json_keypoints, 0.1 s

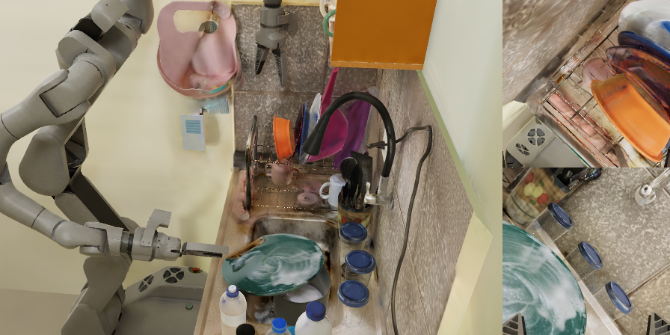R 362 -313 277, 96 18 -22, 28 -59 75, 90. L 451 236 554, -1 -1 -100, 70 -71 0, 119. Camera 553 -1302 1246, -9 82 -56, 99 11 0
{"right": {"points": [246.6, -334.3, 303.7, 346.2, -280.4, 235.8, 377.3, -345.7, 319.0]}, "left": {"points": [451.7, 237.7, 673.7, 500.0, 186.8, 554.0, 402.0, 285.6, 553.4]}}

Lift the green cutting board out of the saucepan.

{"right": {"points": [258.4, -356.4, 277.5, 357.1, -307.5, 207.8, 386.9, -346.0, 297.4]}}
